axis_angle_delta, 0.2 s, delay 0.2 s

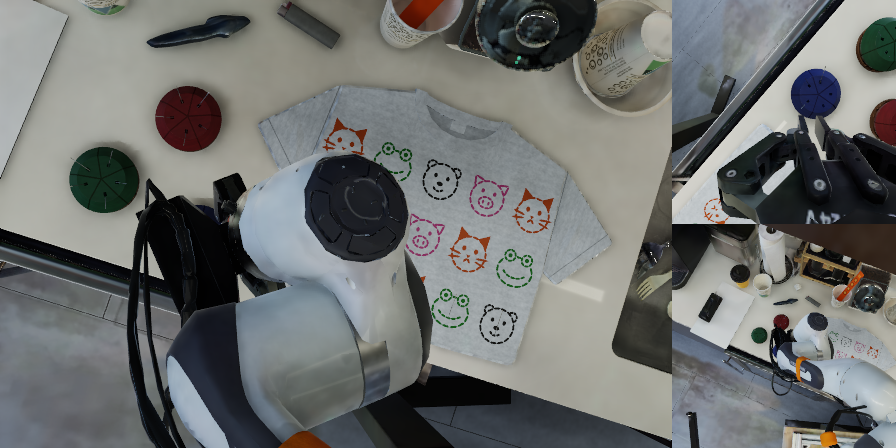R 423 302 272, -9 23 -97, 92 38 0, 17. Camera 439 300 1010, 1 -15 -99, 1 -99 15

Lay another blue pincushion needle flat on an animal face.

position: 1.0 1.9 -0.4; rotation: -0.36 -0.13 -0.92 4.9; gripper: 1.7
